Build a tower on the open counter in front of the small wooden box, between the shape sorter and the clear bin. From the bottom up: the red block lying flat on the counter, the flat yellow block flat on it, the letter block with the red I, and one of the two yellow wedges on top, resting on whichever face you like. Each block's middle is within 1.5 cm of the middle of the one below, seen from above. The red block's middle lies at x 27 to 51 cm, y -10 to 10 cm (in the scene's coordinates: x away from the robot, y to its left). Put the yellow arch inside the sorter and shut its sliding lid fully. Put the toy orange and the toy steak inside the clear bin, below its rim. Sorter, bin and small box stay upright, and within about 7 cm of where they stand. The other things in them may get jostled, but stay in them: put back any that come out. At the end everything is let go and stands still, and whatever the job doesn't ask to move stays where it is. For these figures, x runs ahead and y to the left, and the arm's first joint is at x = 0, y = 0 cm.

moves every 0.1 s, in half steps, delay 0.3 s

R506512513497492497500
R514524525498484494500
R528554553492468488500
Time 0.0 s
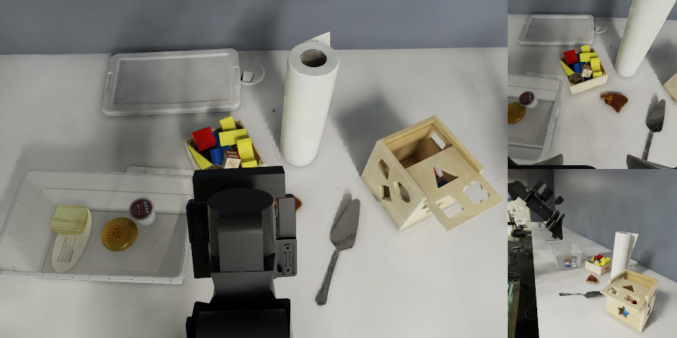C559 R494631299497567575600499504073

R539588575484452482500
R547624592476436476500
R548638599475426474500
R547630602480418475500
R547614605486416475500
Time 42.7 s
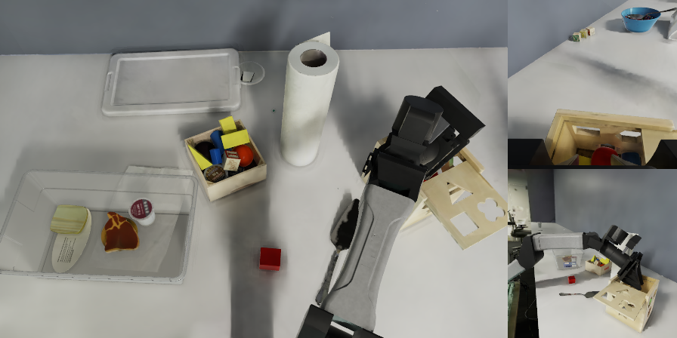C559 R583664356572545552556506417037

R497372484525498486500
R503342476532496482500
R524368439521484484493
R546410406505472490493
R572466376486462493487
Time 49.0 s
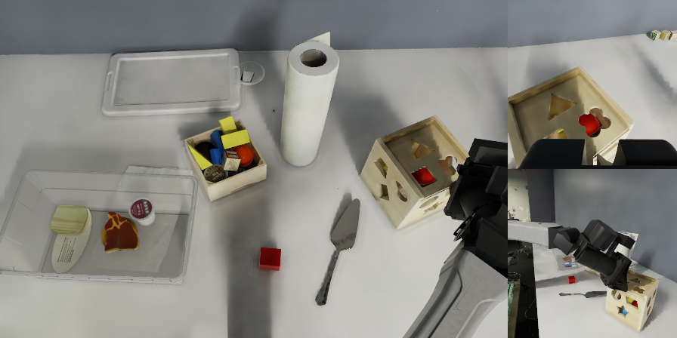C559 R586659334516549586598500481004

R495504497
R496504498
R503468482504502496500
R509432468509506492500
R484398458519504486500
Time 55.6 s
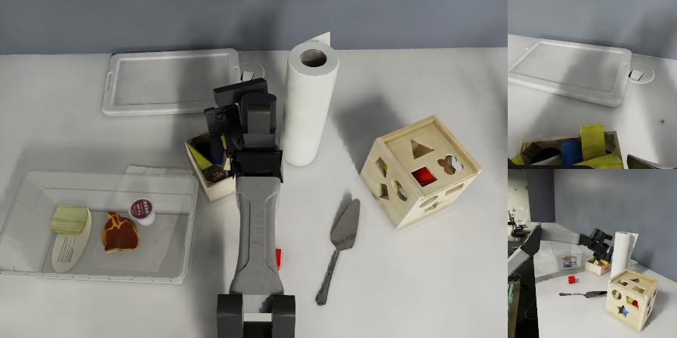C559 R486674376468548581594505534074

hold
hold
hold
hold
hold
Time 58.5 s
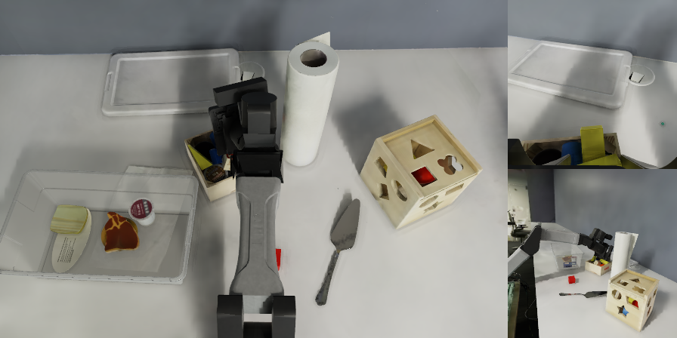C559 R486673377467547582594505535056

R526414424504492483500
R553478406484482464500
R574522397472474450500
R586548398468464440500
R585550403472458434500
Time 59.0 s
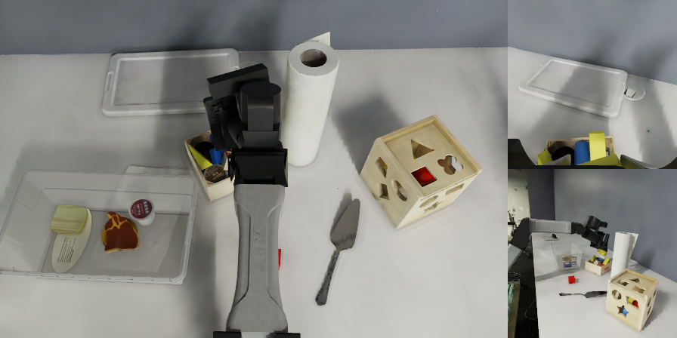C559 R488656367468545583593500536056

R565544437480456438500
R549546470484458439500
R533550495487468455500
R523562511489478470500
R512570516487486482500
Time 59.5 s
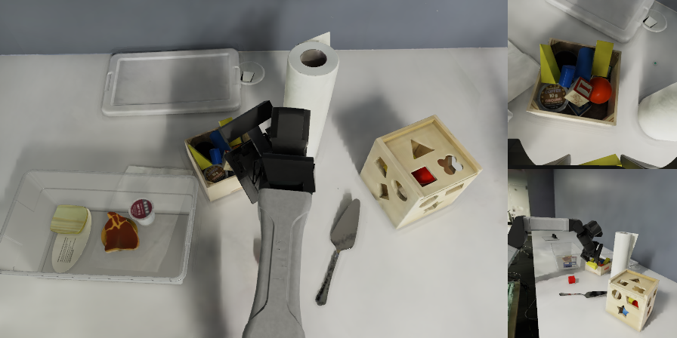C559 R502671344473578556582488556056

R503572513485490489500
R499558511489492494500
R496540514493494495500
R495516512499496496500
R495506512500496494500
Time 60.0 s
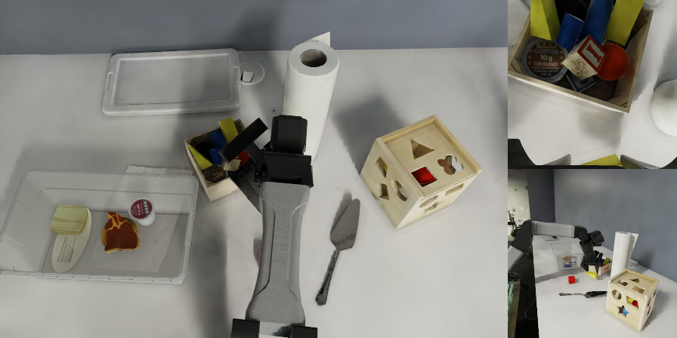C559 R506685343478587544573485566056

R495502512502496496500
R495502512502496496500
R495502512502496496500
R495502512502496496500
R495502512
R497500508
hold
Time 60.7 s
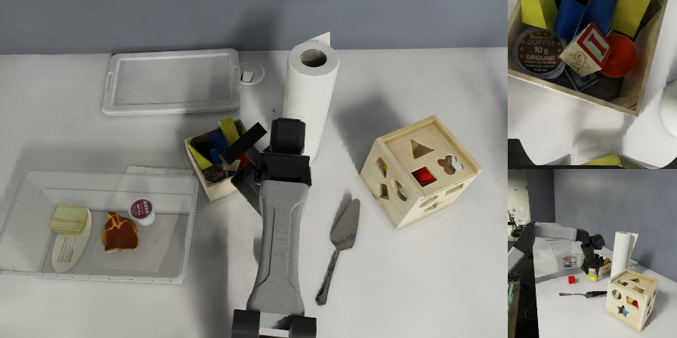C559 R507688343479588542573486567056

hold
hold
hold
R501500499500500500519
R501500499500500500519
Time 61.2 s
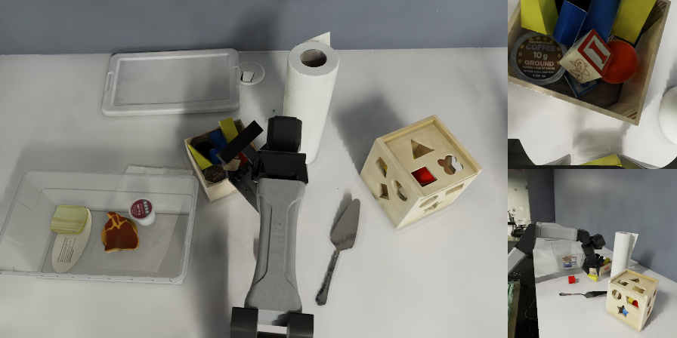C559 R506688344479588542571484568056

R501500499500500500512
hold
hold
hold
R500470500507500499500
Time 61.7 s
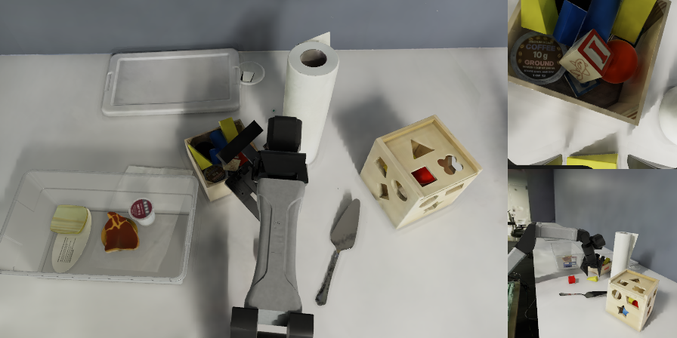C559 R506688344479588542571484568075

R500438500514500498500
R496402498521504503500
R492366499528508507500
R472332511536520529500
R453316525542532548500
R427356565550534560495
R412406597553534563495
R406456593543528561490
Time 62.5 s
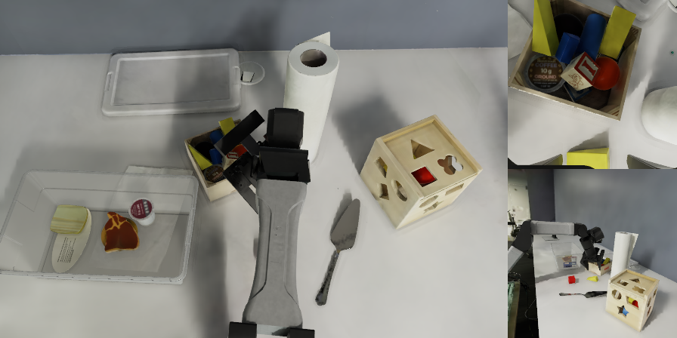C559 R504676346478583551575481563074

R397500577528520558490
R413526561511510549490
R436546554502504538500
R461564537491500526500
R476554527490496519500
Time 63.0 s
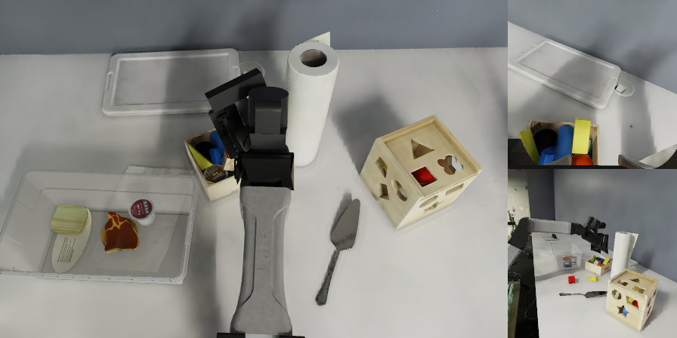C559 R492658368470546583589482541054

R486512515498496513500
R488480508504496510500
R490470504507496507500
R491476502505498506500
R493482501502498506500
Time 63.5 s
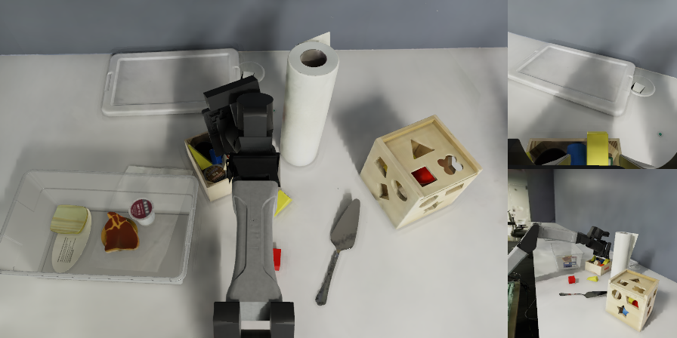C559 R484670376466544583592496540056

R493482501502498506500
R494482500504498504500
R497490500
R499494499
hold
